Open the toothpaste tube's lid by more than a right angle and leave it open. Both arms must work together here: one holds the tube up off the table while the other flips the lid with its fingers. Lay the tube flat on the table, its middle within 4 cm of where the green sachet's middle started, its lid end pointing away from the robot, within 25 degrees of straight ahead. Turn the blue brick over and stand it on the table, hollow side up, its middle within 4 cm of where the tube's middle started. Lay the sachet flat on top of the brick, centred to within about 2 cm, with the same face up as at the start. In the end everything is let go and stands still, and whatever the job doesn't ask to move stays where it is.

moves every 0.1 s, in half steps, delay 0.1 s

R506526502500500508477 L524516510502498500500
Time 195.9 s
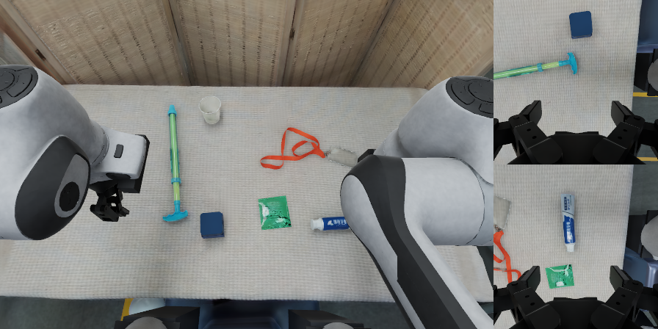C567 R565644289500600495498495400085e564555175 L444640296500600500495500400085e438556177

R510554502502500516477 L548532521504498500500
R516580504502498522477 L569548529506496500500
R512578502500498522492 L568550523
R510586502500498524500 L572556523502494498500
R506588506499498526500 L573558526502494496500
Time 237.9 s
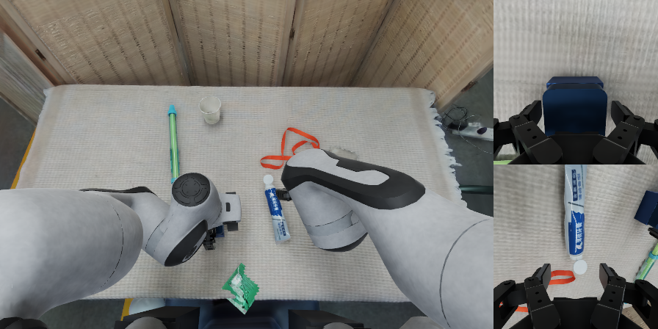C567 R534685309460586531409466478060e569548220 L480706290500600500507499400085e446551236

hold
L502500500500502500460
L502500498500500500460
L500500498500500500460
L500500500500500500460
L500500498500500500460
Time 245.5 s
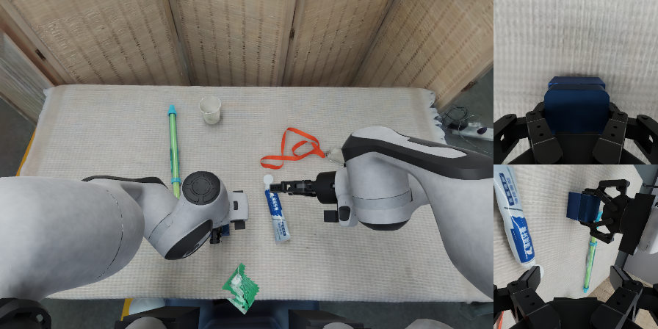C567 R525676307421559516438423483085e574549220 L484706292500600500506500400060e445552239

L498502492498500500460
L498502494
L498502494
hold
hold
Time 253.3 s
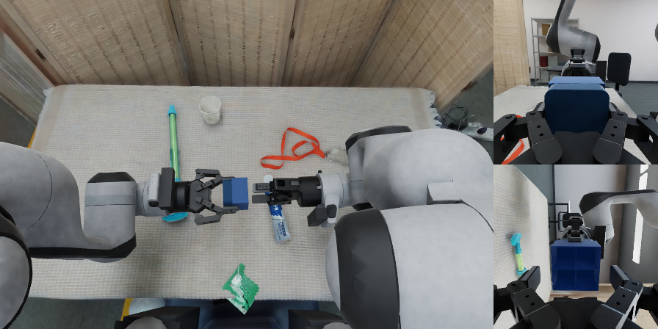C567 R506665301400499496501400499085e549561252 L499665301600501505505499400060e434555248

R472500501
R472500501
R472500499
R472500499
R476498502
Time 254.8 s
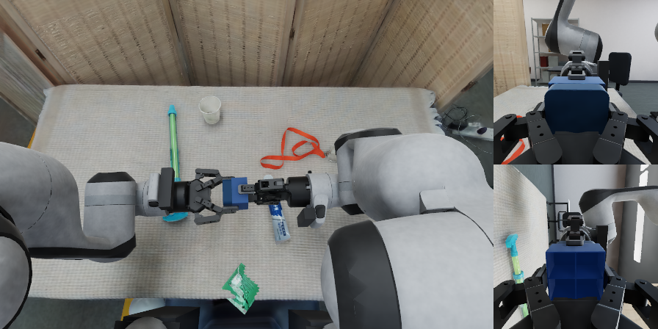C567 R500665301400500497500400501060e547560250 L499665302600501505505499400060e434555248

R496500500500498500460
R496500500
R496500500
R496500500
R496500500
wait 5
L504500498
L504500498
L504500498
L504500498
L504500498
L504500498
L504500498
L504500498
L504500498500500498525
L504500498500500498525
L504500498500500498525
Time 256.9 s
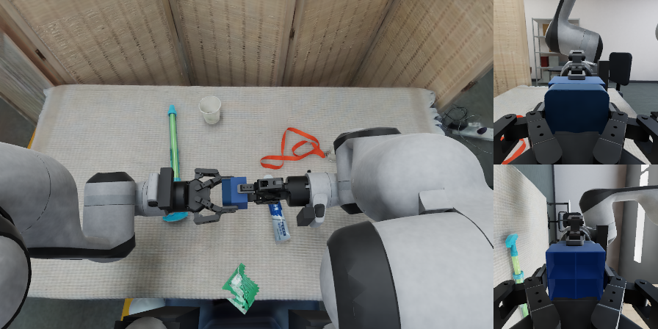C567 R500665301400500497500400501060e547560250 L498665302600501505505499400063e434555248

L502500498500500500518
R510500506 L498502498500500500507
R516500510 L496502500
R518500510 L496502500
R516500508 L496502500
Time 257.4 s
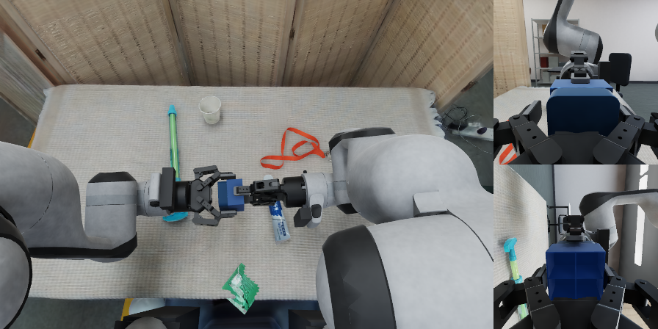C567 R498664300400500495500400501060e546560249 L499664302600501505505500400085e434555248

R514500506 L496502500
R508500502 L496502500
L496502498
R498500496
R496502496 L470502495
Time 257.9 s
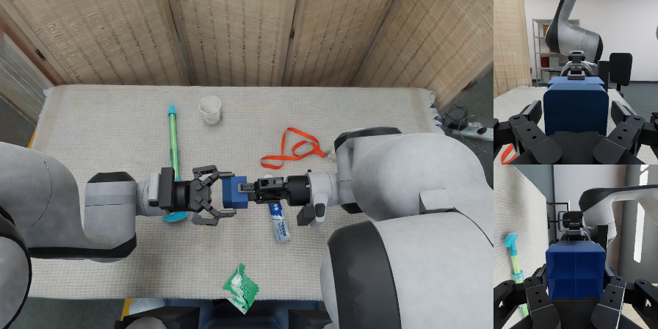C567 R500664302400500497500400501060e547560250 L499665302600501506506500400085e434555248

R498502496 L444500493
R524512492504496484490 L416498490
R550520489509492468490 L398494486
R548518487509492468490 L420490488
R556510487513490464490 L422486490
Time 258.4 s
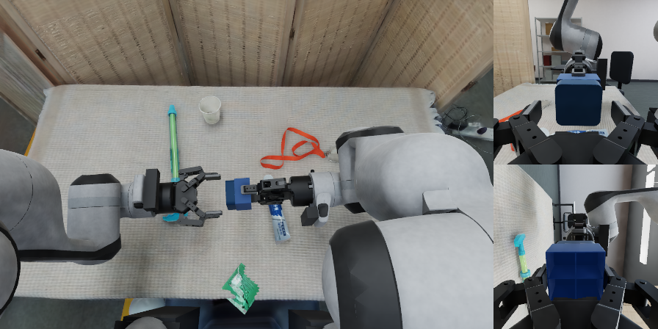C567 R504667301400506496494400500060e548559249 L488665302600502508508499400085e431555248

R556504485513488462490 L422484490502506498500
R546502483511488466490 L434484491502508498500
R552500483511488464490 L422482492500508498500
R558504479513488460490 L414480490500508498500
R550504479511490466490 L426482490498508498500
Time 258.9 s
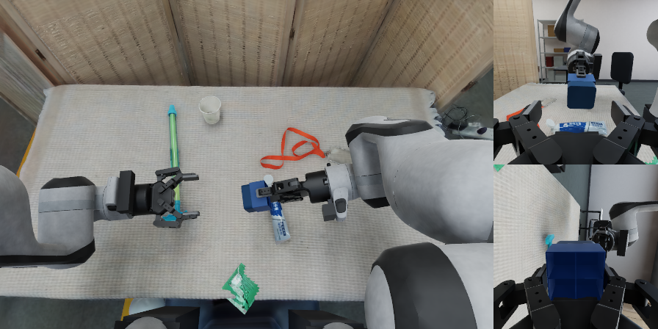C567 R515671301404528491473404493060e555555242 L475664301600501508508501400085e426555246

R552502479513490464490 L418482492498506498500
R556504477513490462490 L412482490496508498500
R548504479513490468490 L424486490494508500500
R556504479515490464490 L446490493494508500500
R564506479515490460490 L470494495494508498500
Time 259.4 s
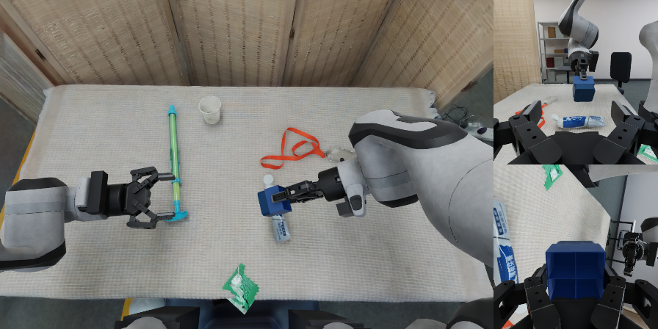C567 R526674299414550487452414485060e565551232 L461661300600501509509502400085e423555245

R576512480517488454490 L488496494494510498500
R580508482521488452490 L494498492494510498500
R582508484523488452490 L494500492494510498500
R582508486525488453490e558498405 L494500492494510498500
R582508488525488453490e544500411 L494500496494508498500
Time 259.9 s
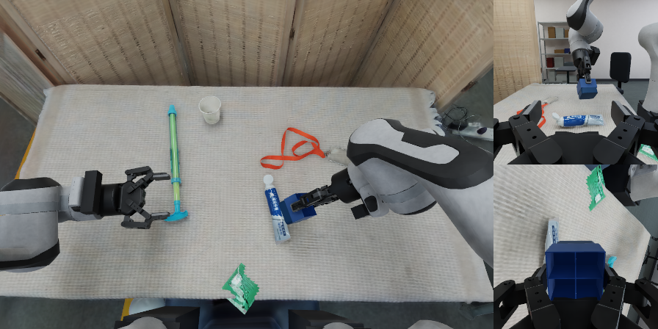C567 R541679296435574484430433474060e575549221 L460661300600501508508502400085e422556245

R584510490525488451490 L494500500496504500500
R586512492525486449490 L496500500
R586510494525486449490
R584510494525486451490
R584508496527486451490
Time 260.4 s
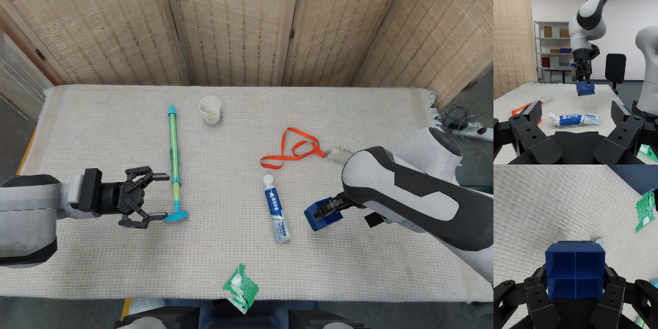C567 R558684293464592486416461462060e578549212 L459661300600501505505500400085e421556246

R584508496527486451490
R582508498527484451490
R562530499525488460490
R542550503523490472490
R524550504516492482490
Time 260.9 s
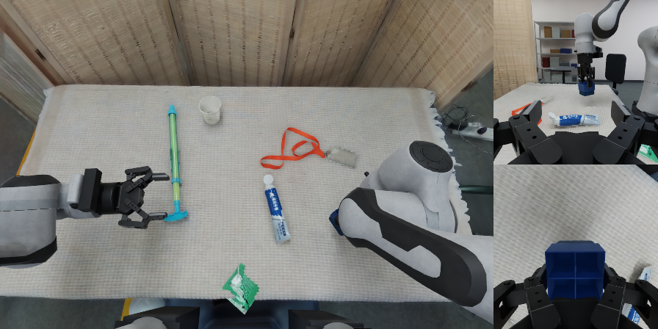C567 R574689291493600494412491453060e575548209 L459661300600501505505500400085e421556246

R514562508510494488490
R510568512508494490490
R508566518506494492490
R504560518506494494490
R500542518506494496490
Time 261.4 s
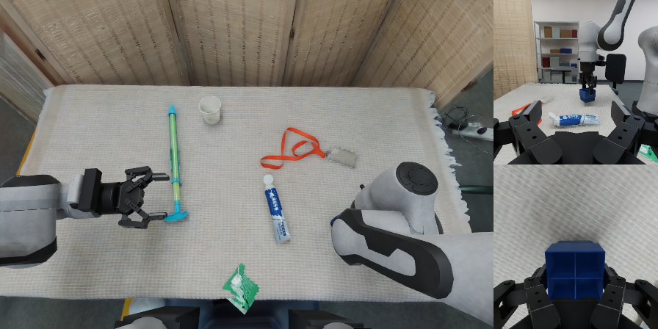C567 R576699289498600498412497452060e572548217 L459661300600501505505500400085e421556246

R500522520506494496490
R500508522506494498490
R500500500500500500490 L500500500
hold
hold
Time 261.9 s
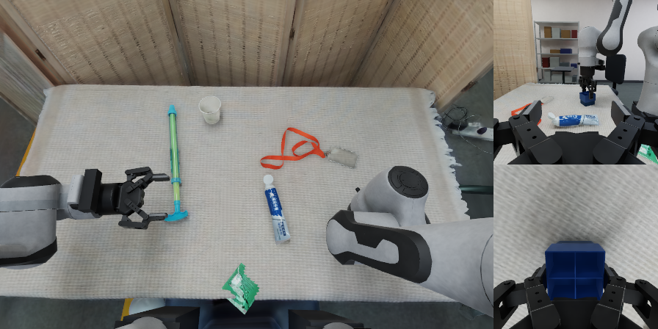C567 R576703289499600497412498452060e570549223 L459661299600500505505499400085e421556246

hold
hold
hold
R500500500500500500525
R500500500500500500525
R500500500500500500525
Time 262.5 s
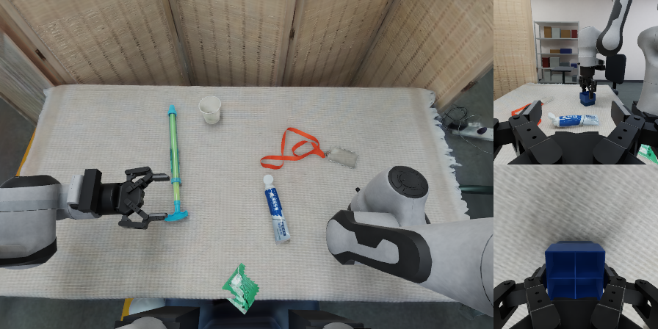C567 R576703289499600497412498452063e570549223 L459661299600501505505500400085e421556245

R500500502500500500521
R498498506502498500508
R498498508
R496498508
R496498508
R498498508
R498498508
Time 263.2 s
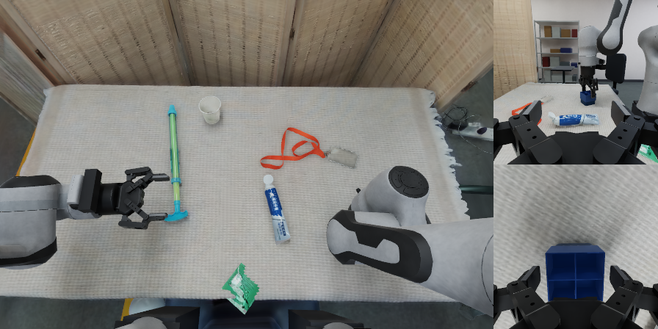C567 R577703288499600496412497453085e570549223 L459661299600501505505500400085e421556245

R500498506
R500498504
R500474502504498500500
R500450502506496500500
R500426500506496500500
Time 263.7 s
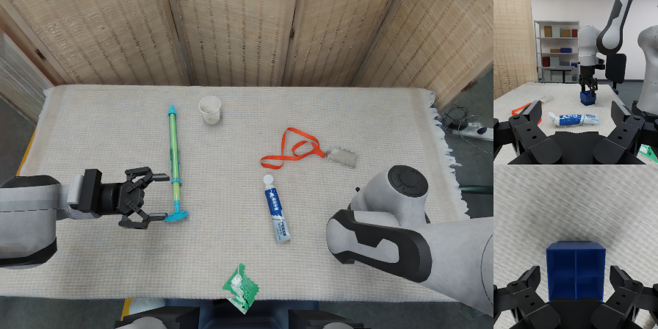C567 R576702289499600497413498451085e571549222 L459661299600501505505500400085e421556245

R500406496508498500500
R502418492506500500500
R502438488
R504464484
R504484480
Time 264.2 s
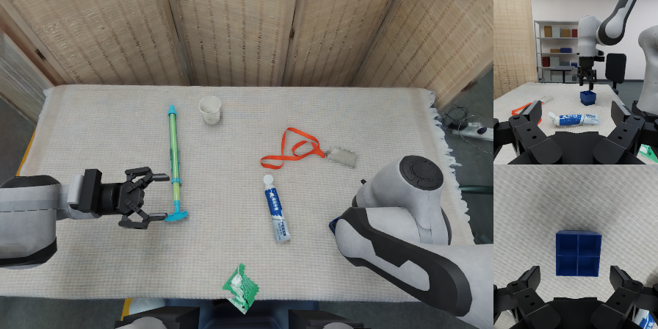C567 R576692292499600500414499449085e574548210 L459661299600501505505500400085e421556245

R504494478
R506496478
R504494482
R502492488
R500490494
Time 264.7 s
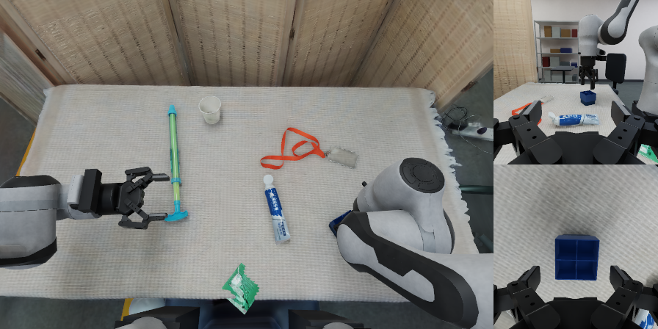C567 R576691289500600499414500450085e574548207 L459661299600501505505500400085e421556245

R500492498
R498496500
hold
hold
R500504502
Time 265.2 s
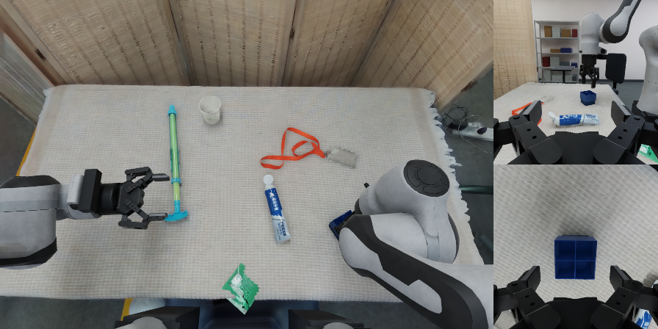C567 R576690289500600500413500450085e575548203 L459661299600501505505500400085e421556245

R502504502
R502504502
R502504502
R502504502
R502504502
R502504502
R472504509502496498487
R444506515506492496487
R418508522508490494487
R399510524510490494500
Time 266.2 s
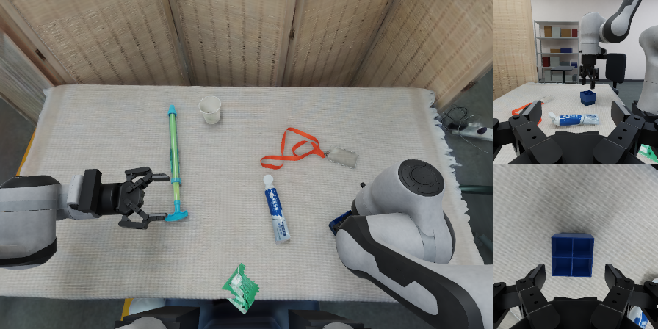C567 R573689289501600501414501448073e574548204 L459661299600501505505500400085e421556245

R393514524512488494500
R398516522510488494500
R400518518512488494500
R402518514512486494500
R402518512512486492500
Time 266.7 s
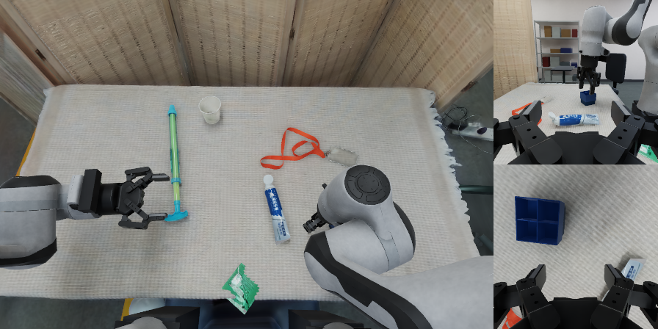C567 R555690292505600509419509443072e570548207 L459661299600501505505500400085e421556245

R400518506514486492500
R398518502514486492500
R398516500514484494500
R400516494514484494500
R404514492516482492500
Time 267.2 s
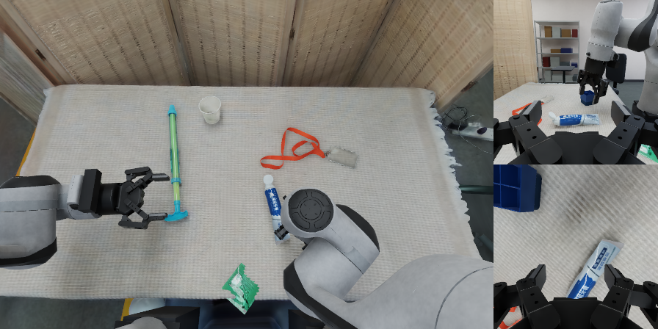C567 R537691291510598519425520436072e564547210 L459661299600501506506500400085e421556245

R406514490516482492500
R408514482516482492500
R407514474514482494500
R411514470514482492500
R415514460518480492500e384524422
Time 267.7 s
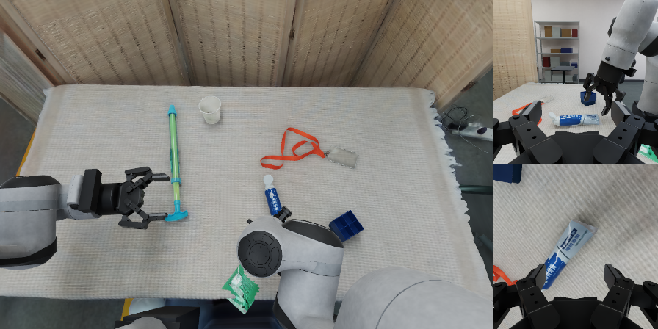C567 R521693286514594531436533430072e556548209 L459661299600501506506500400085e421556245

R415512450520480490500e384534390
R421508442524480490500e395542366
R431502431530476485500e407552328
R445498427536474481500e428564302
R467494437538474481500
